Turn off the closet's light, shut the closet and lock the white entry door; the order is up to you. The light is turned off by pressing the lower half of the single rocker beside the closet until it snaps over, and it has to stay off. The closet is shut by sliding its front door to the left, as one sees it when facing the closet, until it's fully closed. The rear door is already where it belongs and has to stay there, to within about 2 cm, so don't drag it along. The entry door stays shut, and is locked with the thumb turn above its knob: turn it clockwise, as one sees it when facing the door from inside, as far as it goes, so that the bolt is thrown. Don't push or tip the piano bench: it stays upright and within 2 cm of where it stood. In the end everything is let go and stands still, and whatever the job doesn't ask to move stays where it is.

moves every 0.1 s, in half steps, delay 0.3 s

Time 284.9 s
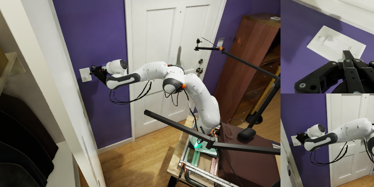C540 R394673515417542537450415484000e550642447

R463520522495512509500
R482508532493516507500
R495502538491522507500
R502502536491518505500
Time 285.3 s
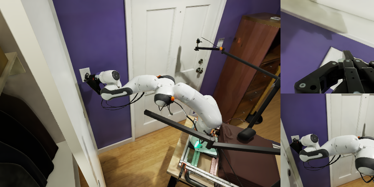C540 R384683513417537542454412489000e540658444

R504504533494512501500
R506510531494506499500
R510510535494506499500
R512510536494504497500
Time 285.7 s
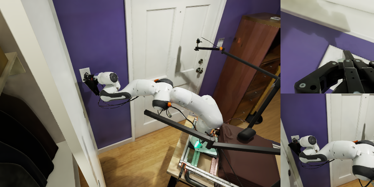C540 R383682515419535548457410493000e538664443

R512508538494504497500
R510508535494504497500
R510510533494504497500
R510510531494504497500
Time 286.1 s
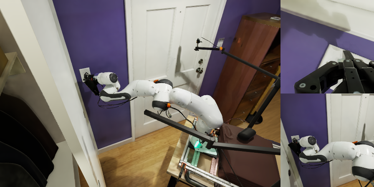C540 R383682517419534548458410493000e537665444

R510512531494504497500
R510512531494502497500
R510510533494502497500
R510510531494502497500
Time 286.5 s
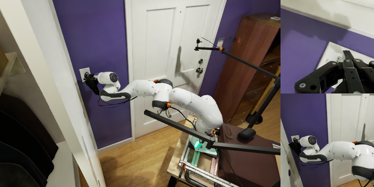C540 R383682518420534549458410493000e537665444

R509510527494502497500
R507512525494502497500
R507512523494502497500
R507512523494502497500
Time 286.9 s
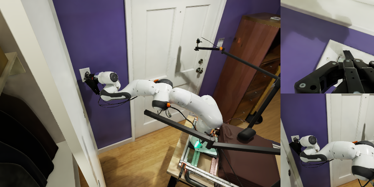C540 R384682519420534549458410494000e538666445

R506508521494502497500
R504504515
R500500500500500500500
hold
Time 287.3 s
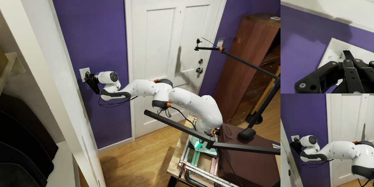C540 R384683521420535549457410496000e538666446

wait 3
R503500492492502499500
R504500484482504498500
R511502463464506496500
R517502442447506492500
R529510423433508490500
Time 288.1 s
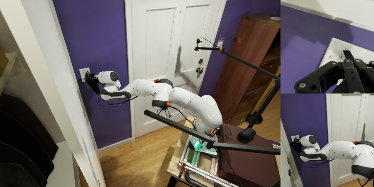C540 R384684520420536548457410498000e538665446

R541518414425508487500
R553538412421508484500
R559556408419508484500
R564574407417508484500
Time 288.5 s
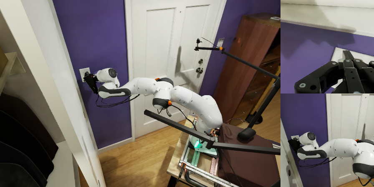C540 R384685513423550539455413522000e539660444

R566586405417508484500
R566596403417508484500
R566600403419508484500
R566606401419508486500
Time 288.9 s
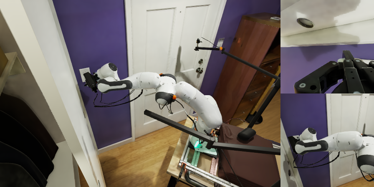C540 R389694501426565518452431554000e542652444

R566608401421508486500
R564606403425506487500
R562604407429506489500
R556582420443504491500
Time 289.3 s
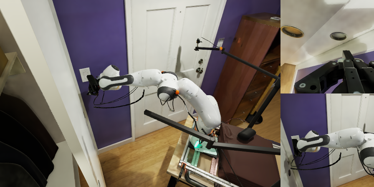C540 R394709490430571493452461578000e545648447

R550564434455504492500
R540538454473502493500
R532520466485500494500
R525508475493498495500
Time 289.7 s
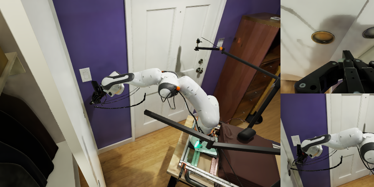C540 R399723480431567473454489588000e546648451

R525506479495498495500
R524506481495498495500
R524506483497500494500
R526506487497500494500
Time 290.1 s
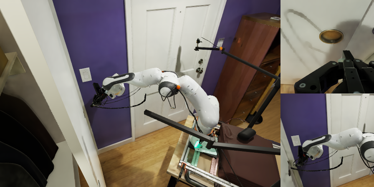C540 R399725478431566469454493589000e547648452

R524508489
R519508490
R513508495
R506508499
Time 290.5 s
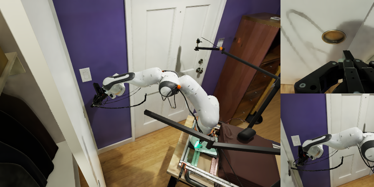C540 R401724476432566468454495588000e547646452

R500504500
R498502502
R496500503
R496500503
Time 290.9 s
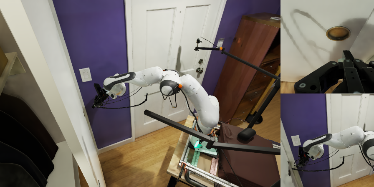C540 R403725475433567468453496588000e548645452

R496500503
R496500503
R496500503
R496500503
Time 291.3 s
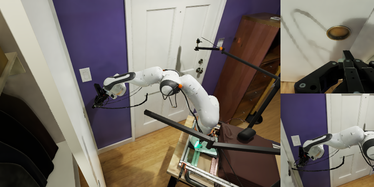C540 R403726475433567468454497589000e548645452

R496500503
R496500503
R482516500495504505500
R466532498491508509500
R443554491482514516500
R419574488479518522500
R417574486481518524500
R423566487483516522500
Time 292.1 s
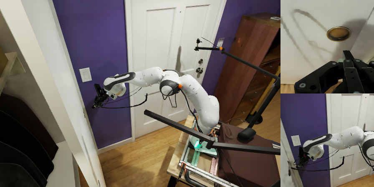C540 R401727474431564466457501590000e547648452

R439544491488514519500
R450524496490512515500
R460510495488512517500
R465502492484512518500
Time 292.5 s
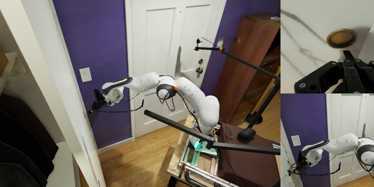C540 R393737469424555465463508593000e543657454

R471504490488510515500
R477508491495506509500
R479510491501506506500
R481510492503504504500
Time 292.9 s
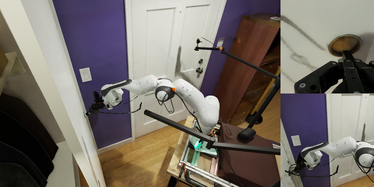C540 R389737466419547464467514593000e541662454

R481510492503504504500
R483512492503504504500
R487514492504504502500
R491516491
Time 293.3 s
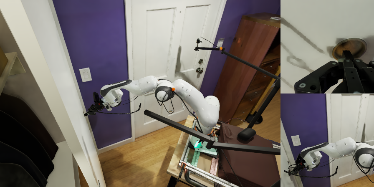C540 R388737464419546464467515593000e541663454

R493514489
R495514487502504502500
R500516484
R505516478502502500500
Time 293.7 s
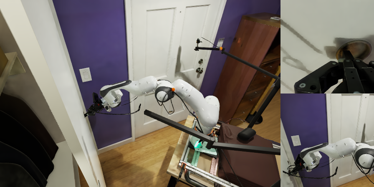C540 R387737462418545464467515593000e541663454

R508516469500500500500
R513514459
R519514444498496498500
R523514428498494496500
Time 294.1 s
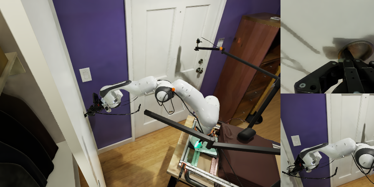C540 R387737462418545465469516594000e541663454

R533514407497492496500
R539514390495490495500
R550512369493488493500
R558510352491486493500
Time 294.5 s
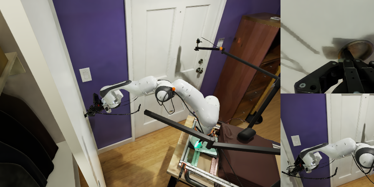C540 R388737460417544466470517594000e541661453

R567510331489486491500
R575508314487484490500
R583506295487482490500
R591504279487482490500
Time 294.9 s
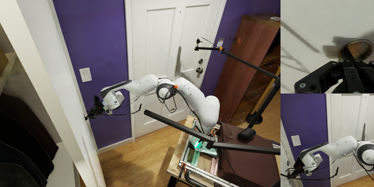C540 R392737451418544464471522593000e543656453

R594502272485480490500
R597502268485480490500
R595502268485480492500
R592500273487482492500
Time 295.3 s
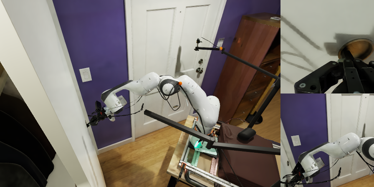C540 R401737431420545459470530591000e546648451

R589500279487482492500
R586500287489484493500
R583498293489486495500
R581498296489486495500
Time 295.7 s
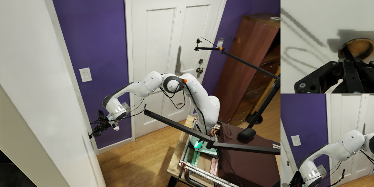C540 R413738404425545452468539586000e548642446

R583498298488486497500
R583496300488488497500
R577500314490488499500
R571504327490488499500
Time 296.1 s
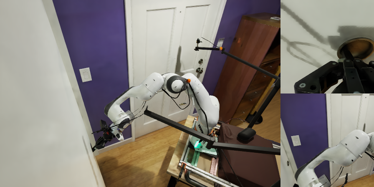C540 R425738380428545447467545583000e549638440

R560506352492490501500
R549508377494492501500
R538508406496494503500
R527506429498496504500
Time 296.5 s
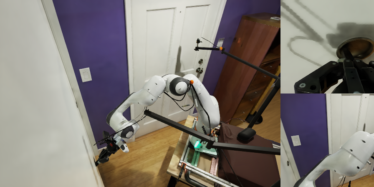C540 R435738357432544442466551579000e550636432

R518504450
R513504461500498504500
R512502469
R512502467
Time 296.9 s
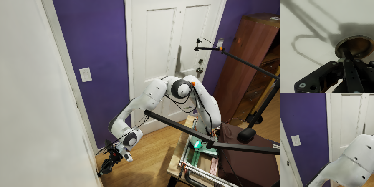C540 R441739345433543439465554577000e550636427

R512500467
R512500467500494504500
R512500467500494504500
R512500467500494504500e505496478
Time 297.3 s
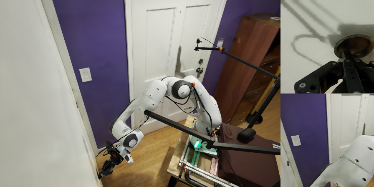C540 R441740344433543440466554577000e550636426

R512500467500494504500e505496478
R512498467500494504500
R512498467500494502500
R512496467
R512496467
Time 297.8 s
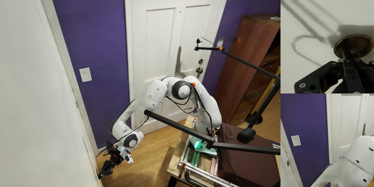C540 R441740344432543440465553577000e550636426

R512496467
R512496467
R512496467
R512496467
R512496467
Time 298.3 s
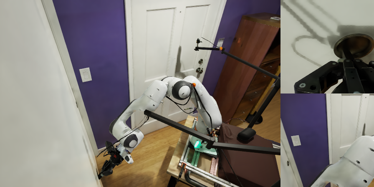C540 R441740344432543440465553577000e550636425

R512496467
R525494497504498498500
R537490529510500497500
R564494572521502492500
R585498615529504489500
R591514660534508486500
R592526688536512486500e583420510
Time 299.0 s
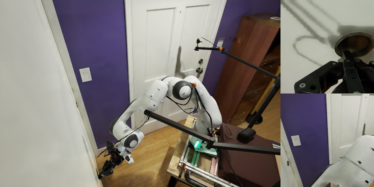C540 R443740345433545441465551578000e552633425

R586542702534516486531e573434511
R584550702532516486531
R581554693528516485528
R578554689526516487519
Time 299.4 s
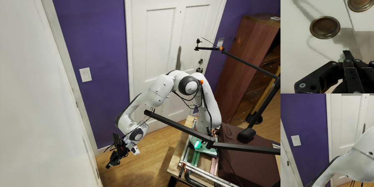C540 R453744369433557452471540587003e560626427

R576554688526516487510
R576552688526516487500
R576550686526516489500
R576546685524516489500
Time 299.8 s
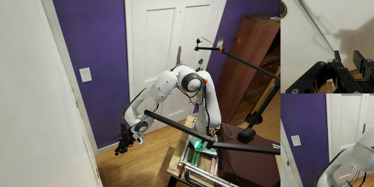C540 R462753397433566466483531594031e565621430

R579542683523516491500e520486519
R579538681521516490500e518488520
R581534677521516492500
R584530671519516494500
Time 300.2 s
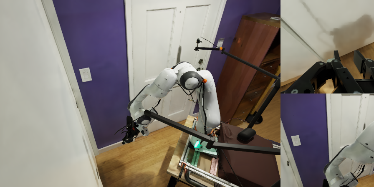C540 R471761425434573481496522597031e566620435

R589526668519516494500
R590524670519516494500
R594520673519518496500
R596518671519518496500
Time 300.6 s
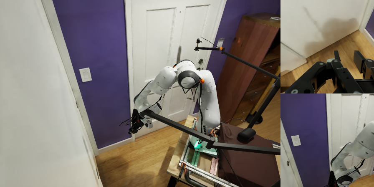C540 R481767453436577495508513599031e567620439

R600518669519518496500
R603516666519518496500
R605516664520518498500
R607516662520518498500e506508537
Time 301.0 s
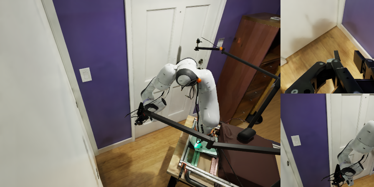C540 R494770480437577509520505598031e569620445

R614516661521518496500e503510539
R616516657521520496500
R618514653521518496500
R623512652521520496500
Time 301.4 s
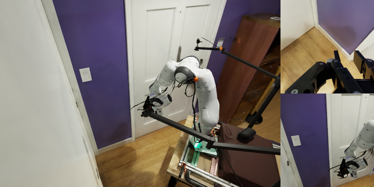C540 R508770506438575524533496594031e571620451

R627508652523520497500
R629504651523520497500
R631500649525520497500
R633496649525520497500
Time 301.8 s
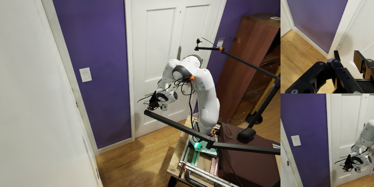C540 R525769530442571539545488589031e573622457

R635494649525520497500
R639492648525520495500
R642488644527520495500
R644488640527520495500
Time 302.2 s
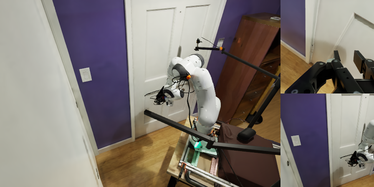C540 R544766552445564554555480581031e576623464

R649486635527520495500
R651484631527520495500
R656482628527520493500
R658478624527518493500
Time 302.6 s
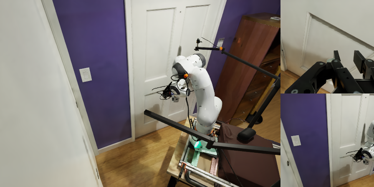C540 R564760573451555567565472570031e579626471

R661476618527518493500
R663476614527518493500
R668474609525516493500
R669474603525516491500e550546567
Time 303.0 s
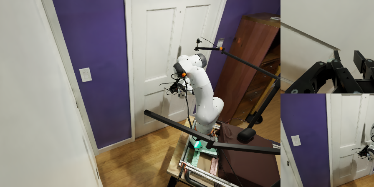C540 R587753591458544579573464559031e583629478

R671472599525514491500e559546566
R674468596525514491500
R675466590525512491500
R675466586525512491500
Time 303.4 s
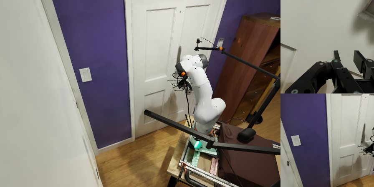C540 R611745606465532588577457546031e590633486

R674466579525510491500
R676466576523510491500e586556555
R677466572523510491500e594556552
R679462570523508491500
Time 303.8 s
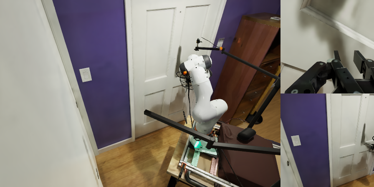C540 R637734618472519594580450534031e600638493

R674460563523506491500
R668462559521504490500
R639476549517502492500e597560528
R616490540513502493500e590554521
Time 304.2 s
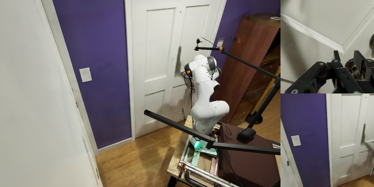C540 R663723627477506597580444522031e611643498

R571510531506500497500
R538522521
R514530514
R505532511
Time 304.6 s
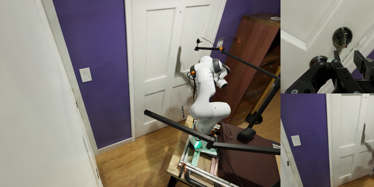C540 R682715631479497598579441515031e621648500

R505532507
R509530505
R512528503
R512520501
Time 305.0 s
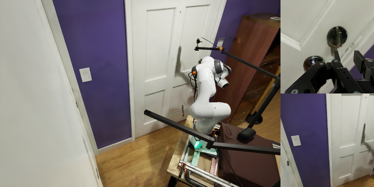C540 R682715633478496598579440515031e624650501

R508510503
R504502502
hold
hold
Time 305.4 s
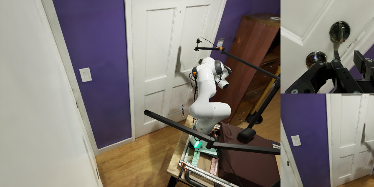C540 R684719633478497597579441516031e626652502

hold
hold
R498500496
R498498496
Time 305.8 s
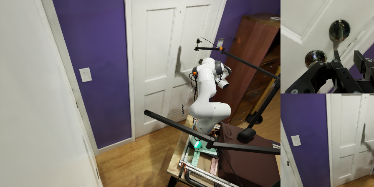C540 R684719634478498598578440516031e626653502

R498498496
R498498496
R498498496
R493492525502494496500
R490486553505486495500
R479474592505474489500
R475470622506466487500
R477480620501468488500
R479494610497472492500
R480514584495480495500
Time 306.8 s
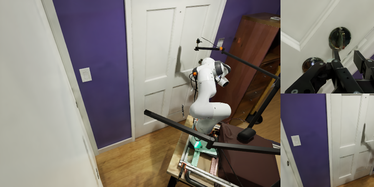C540 R681713642470496595573435520031e628657503

R478524566492484497500
R478528548494488499500
R480526536494490501500
R483524524494492501469
